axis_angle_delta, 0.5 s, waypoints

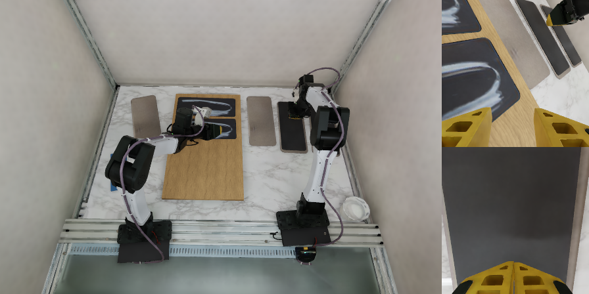R 476 -377 38, 21 -1 -98, -14 -99 -2, 0. L 381 -1 117, 37 -83 -42, -56 -56 61, 32. Camera -195 44 979, 49 -5 -87, -8 -100 1

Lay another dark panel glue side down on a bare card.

right position: -2.0 0.5 -3.1; rotation: 0.03 1.00 0.00 6.0
left position: 2.2 14.7 -0.5; rotation: -0.65 0.69 0.31 31.1; gripper: 3.2
